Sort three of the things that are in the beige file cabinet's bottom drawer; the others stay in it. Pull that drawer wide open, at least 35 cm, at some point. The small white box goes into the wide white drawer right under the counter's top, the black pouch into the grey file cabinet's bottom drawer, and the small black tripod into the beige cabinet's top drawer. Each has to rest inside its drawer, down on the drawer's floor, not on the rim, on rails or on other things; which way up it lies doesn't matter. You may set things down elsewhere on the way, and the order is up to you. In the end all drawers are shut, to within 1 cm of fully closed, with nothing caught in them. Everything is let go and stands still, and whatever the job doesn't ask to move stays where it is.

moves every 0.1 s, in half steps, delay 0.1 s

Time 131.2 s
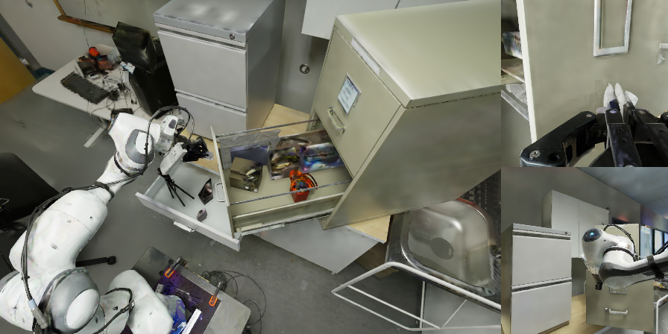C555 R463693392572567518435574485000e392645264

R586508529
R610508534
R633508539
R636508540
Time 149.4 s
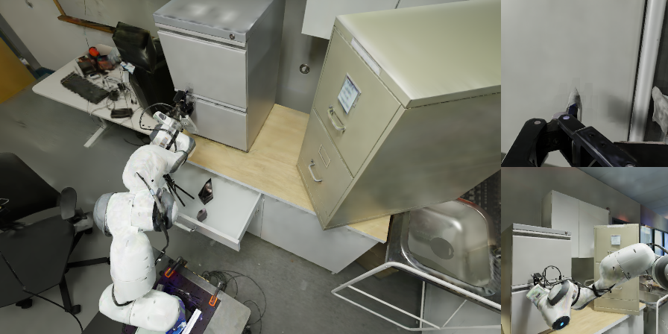C555 R430687488537471589512596526068e417663321

R495476482527500491500
R496476480529500492500e479504507
R496476480526500493500e477504506
R496474480526500493500
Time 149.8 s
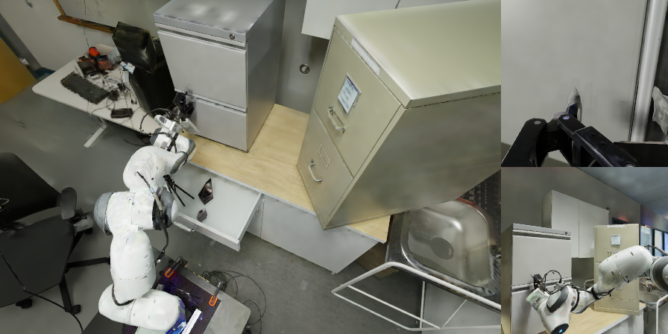C555 R430686487536463586516593534068e416664322

R496474480521498495500
R496474480515498496500
R496472480513498497500
R496472480510498498500e482488487
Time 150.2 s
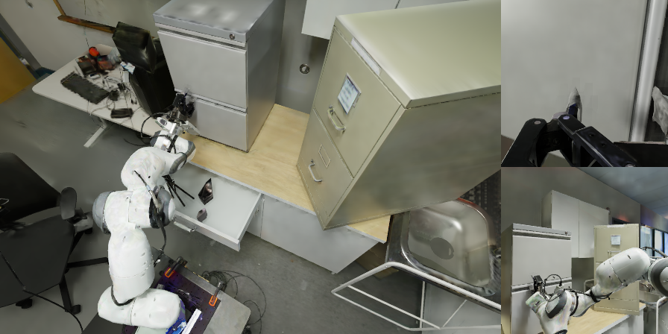C555 R429686487535458583518591538068e414665324

R495472479510498498500e479486488
R495472478509498500500
R495472478508498502500
R495472478508498502500
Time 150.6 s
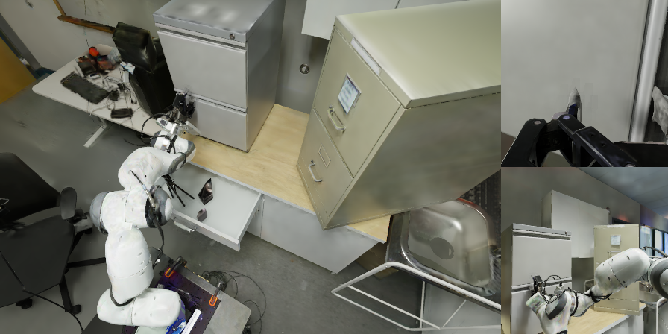C555 R429686487534456583519590539068e412666324

R494472475508500502500
R494472472508500502500
R491472464508500502500e479476474
R489472459508500502500e477472469
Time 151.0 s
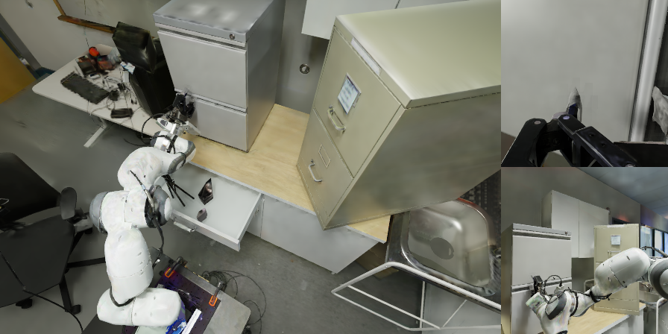C555 R429686487534456583519590539068e412665324

R479472438508500502500
R473472420507500504500
R465472403507500504500
R461470389505500503500
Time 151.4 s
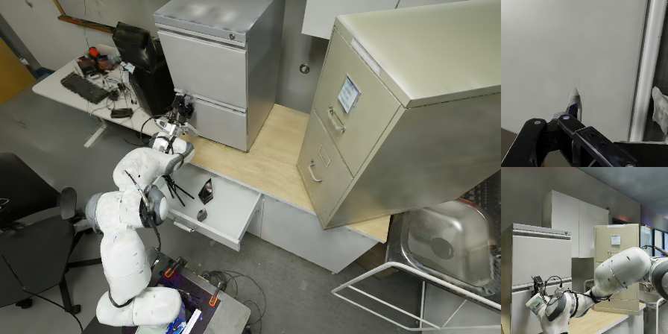C555 R428687485534456583519590540068e409664323

R458468381506498501500
R458468377506498501500
R457468374508498502500
R457466374508500502500
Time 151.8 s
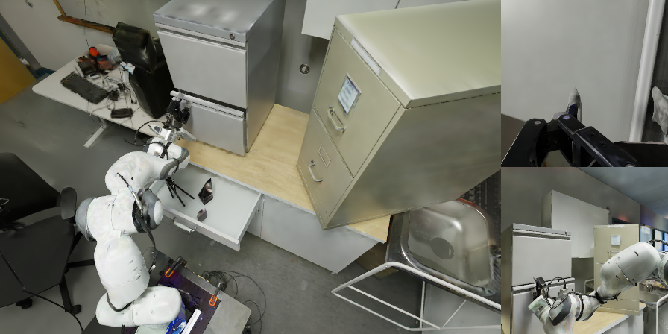C555 R424687476534457583518590539068e408659316

R455466373509500500500
R455466373509500500500
R455466373507500499500
R455466373507500499500
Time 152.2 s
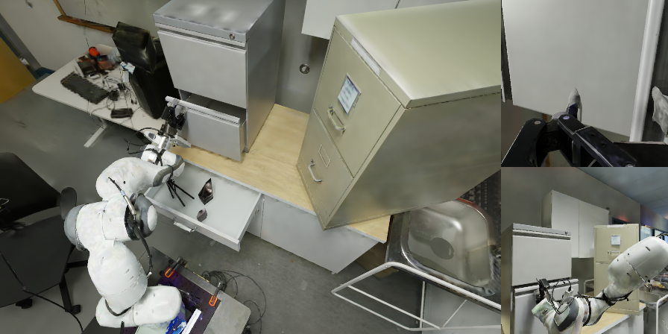C555 R420687466534457583518590540068e407654309

R455466373507500499500
R455466373508500497500
R462466392508500497500
R464466397508500497500
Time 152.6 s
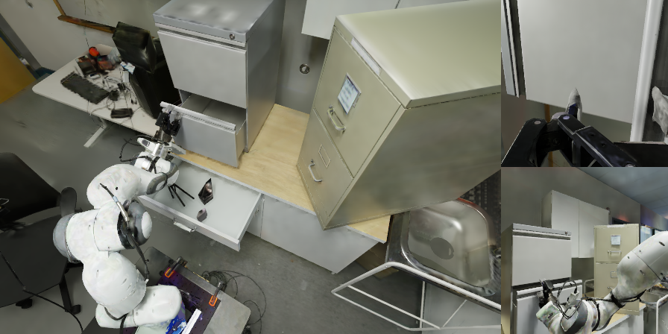C555 R416687457535457583517590539068e407651302

R465466403508500497500
R466466405509500495500
R471466414509500495500
R473466420509502495500
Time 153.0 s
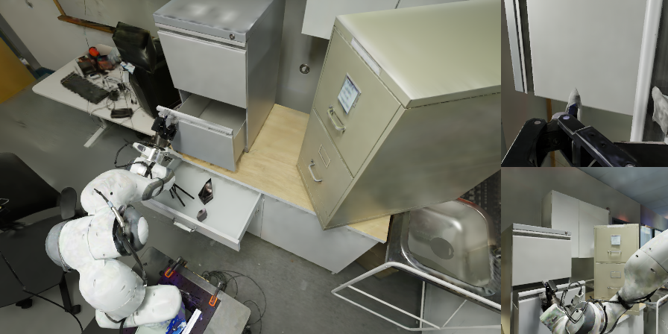C555 R414687450534457584516590539068e406649297

R475466423509502495500
R476466426509502495500
R476466426509502495500
R475466428507502495500
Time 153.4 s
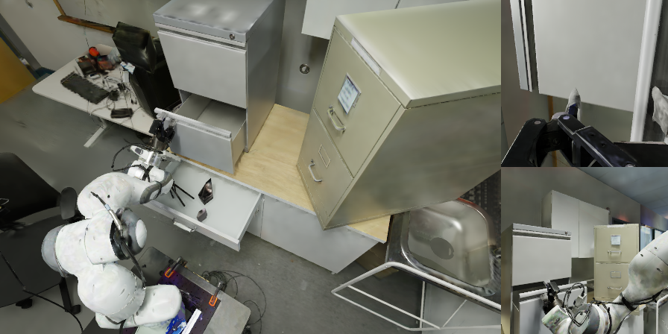C555 R412687447534457584516590540068e406648294

R476466426507502495500
R477466429507502495500
R479466434507502495500
R481466439509502495500
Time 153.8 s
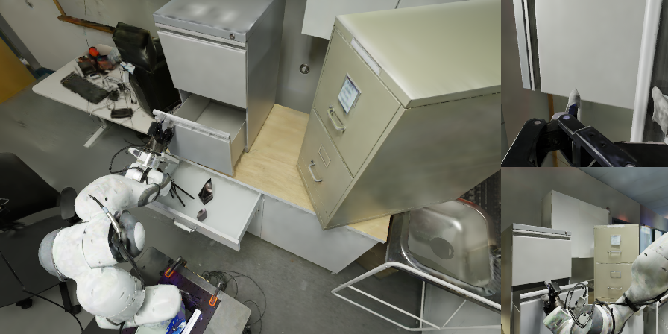C555 R411687444535458584515591539068e406647292

R483466445510502494500
R484466447510502494500
R485466448510502494500
R484466450507502495500
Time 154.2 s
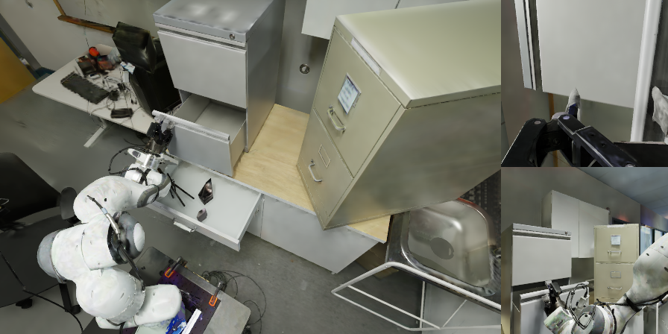C555 R411687443535457584516590540068e406647291

R485466453507502495500
R488466456507502495500
R492466462507502495500
R494466471506502496500
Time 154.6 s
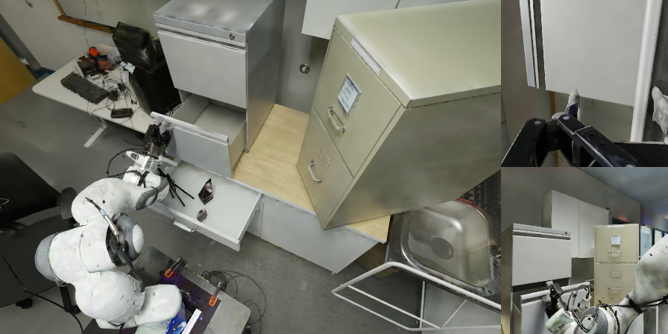C555 R409687440534457583516590540068e406646290

R496466476506502496500
R499466484506502496500
R503466490508502497500
R504466496507502499500
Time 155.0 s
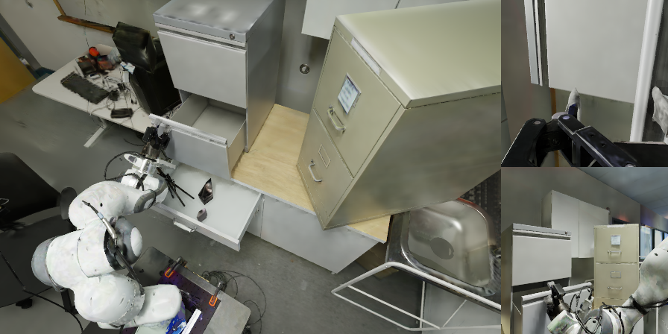C555 R408687437534457584517590540069e406646288

R507466499507502499500
R507466499507502499500
R507466499507502499500
R507466499507502499500
R507466499507502499500
R507466499507502499500
R507466499507502499500
R507466499507502499500
R508478502507502499500
R508488502507502499500
R508496502507502499500
R508504502507502499500
R508510502507502499500
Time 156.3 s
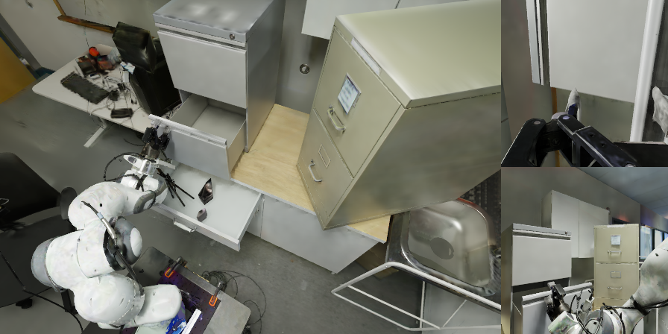C555 R408687437534456583518590540069e406645287

R508518502
R503522490
R499526479
R495528473
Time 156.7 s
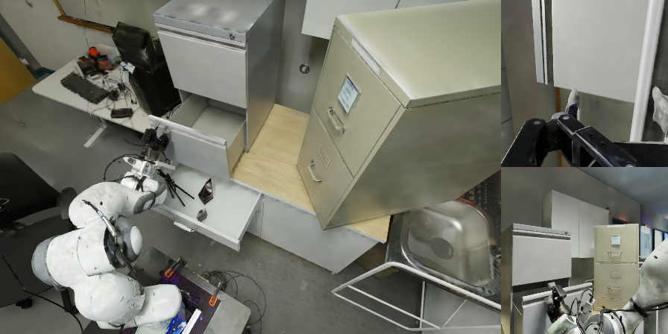C555 R407687435534453582519588542069e406646288

R499528479
R497528479
R499528479496498504500
R497528479496498504500
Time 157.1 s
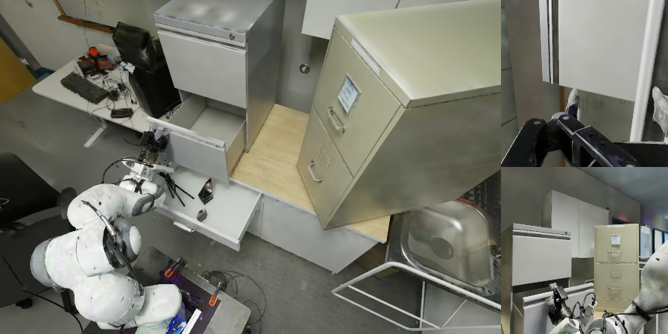C555 R406687433534451580520587544069e405646288

R498528477496498504500
R496528476496498504500
R496530476496498504500
R498530481496498504500
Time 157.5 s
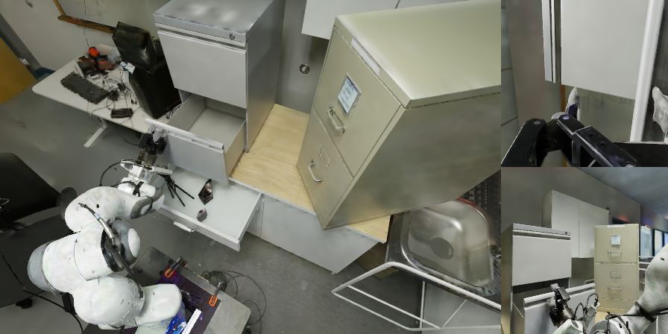C555 R405687430534451581520587544069e405645286

R502530487496498504500
R504530493496498504500
R506530496496498504500
R505530498496498504500
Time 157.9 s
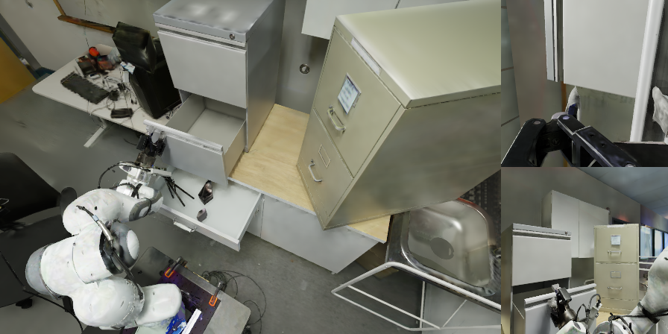C555 R404687428534451581520587544069e405645284

R505530498496498504500
R505530498496498504500
R507528499496498504500
R506528501496498504500
R506528501496500504500
R506528501496500504500
R508528502496500504500
R508528502494500504500
R508528502494500504500
R507518504488500505500
R508508506483500507500
R511506514478500509500
R513504520475500510500
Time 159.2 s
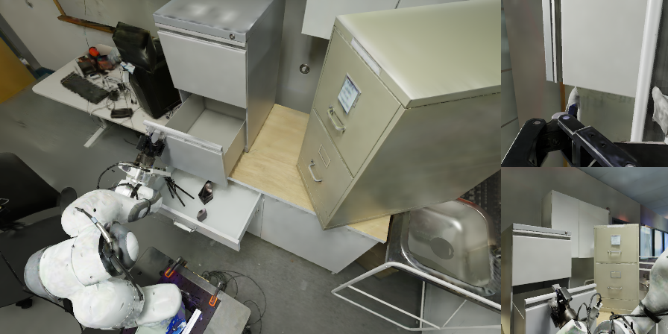C555 R404687428534454582518589543069e406644282

R514504525473500509500
R516504530474500507500
R516504530479500505500
R517504533482502505500
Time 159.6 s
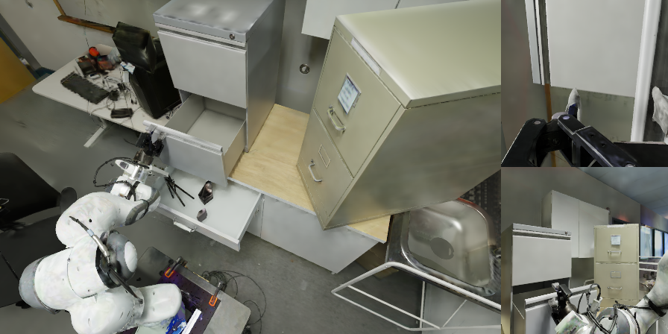C555 R405687428536463586513593535069e407643277

R518506536482502505500
R519506538483502503500
R519506538483502503500
R519506538486502502500
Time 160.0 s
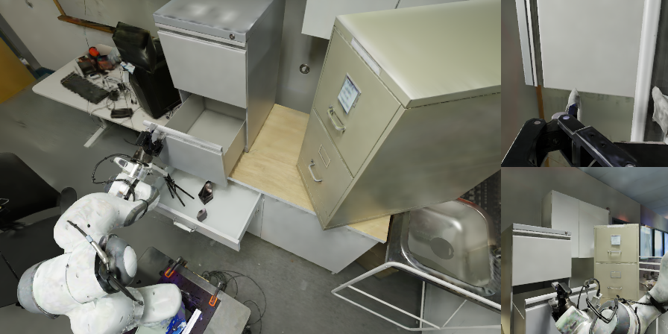C555 R405687429536468588511595530068e407643275

R519506538488502501500
R517506537489502499500
R518506536491502500500
R518506536491502500500
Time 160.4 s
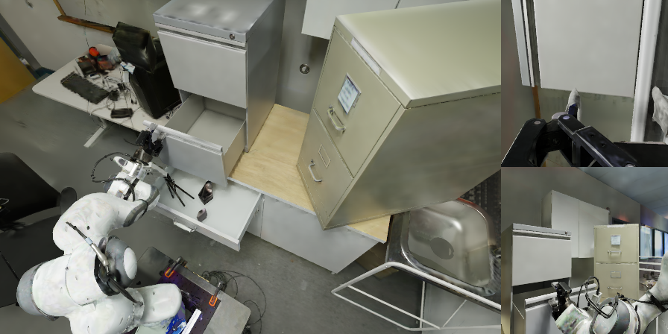C555 R405687429537470588510595528068e408643274

R516506535493502501500
R512508530
R506508523
R505508518
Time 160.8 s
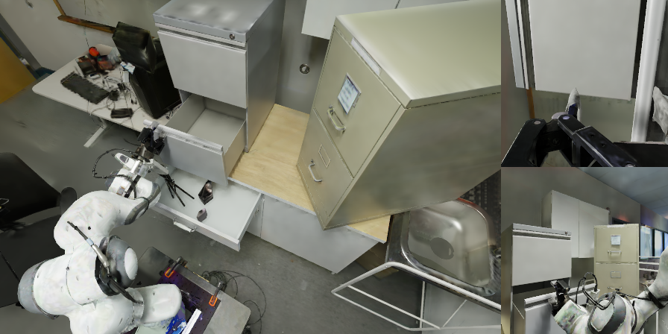C555 R407686431537473589510596525069e408643274

R503508513
R499508506
R497508501
R496508498
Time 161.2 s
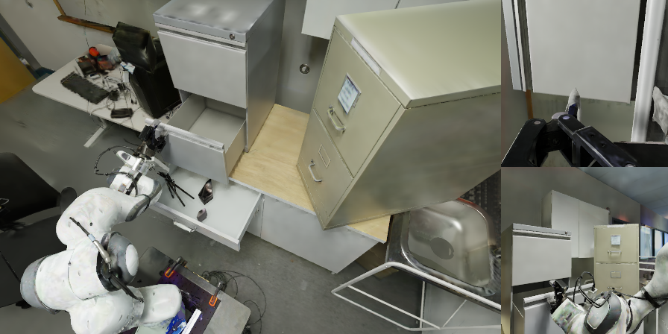C555 R408686434538473588510596525069e408643276

R496508496
R496508496
R496508496
R496508496
R496508496
R496508496
R496508496
R496502496496498500500
R496498496492498503500
R495496493487498505500
R494496490480498508500
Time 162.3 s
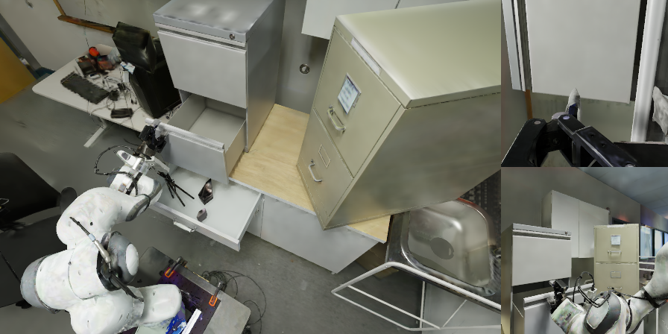C555 R408687434538473589510596524068e408643276

R494500490482498509500
R493506488485498508500
R492508485491498505500
R490512484494498504500
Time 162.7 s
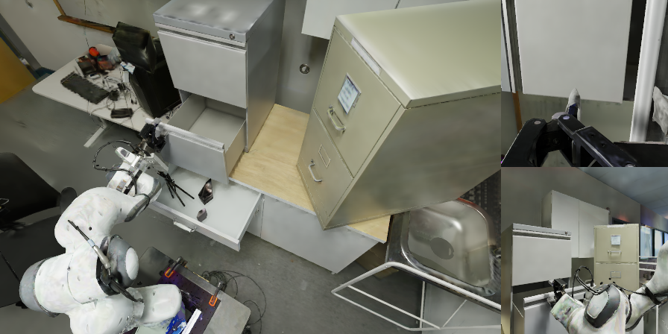C555 R408687434539480590508598518068e408643275

R490512484494498504500
R490512484494498504500
R490512484494498504500
R490512484494498504500
R490512484494498504500
R490512484494498504500
